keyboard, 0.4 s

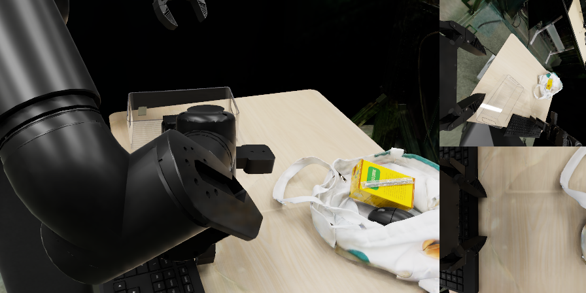R -42 562 598, -3 100 -1, 26 0 -96, 94. L -74 353 1190, 44 78 -44, -70 0 -71, 94. Camera 553, 0 51 86, 100 0 0

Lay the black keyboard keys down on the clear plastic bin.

R> a1 s1 L> x1
